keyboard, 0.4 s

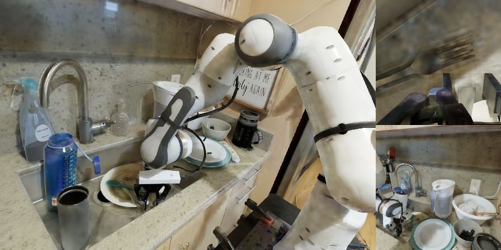R -36 618 596, 5 98 -21, -97 0 -24, 36. Camera 652, 7 40 91, 99 -17 0

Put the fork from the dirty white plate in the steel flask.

> x1
